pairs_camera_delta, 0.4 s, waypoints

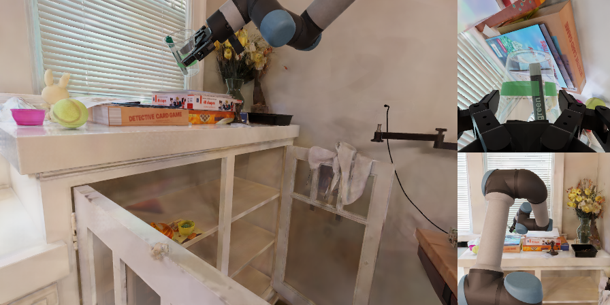R -131 -287 676, -81 51 28, 20 70 -69, 74. Camera 63, 6 -98 -19

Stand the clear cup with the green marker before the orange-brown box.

position x=-12 y=+55 z=-28 rotation rx=-16.6 ry=+20.3 rz=+19.0 grip=-1
